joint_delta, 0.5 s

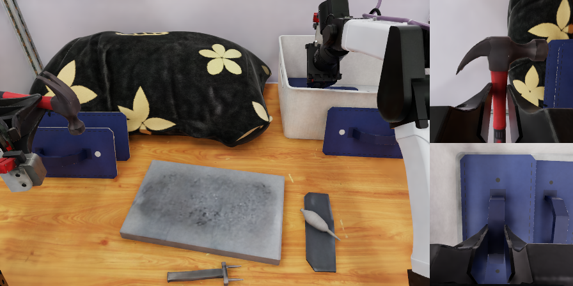R joints 5 139 122 -30 4 4, 609 -259 81, 68 -1 -74, -1 -100 0, 20. L joints 31 48 14 33 73 90, 283 298 236, 75 -66 -1, -2 -1 -100, 22. Camera -155 -23 549, 75 4 -67, 3 -100 -2

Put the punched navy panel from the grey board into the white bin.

R499524486525512513480 L500500500500500500478
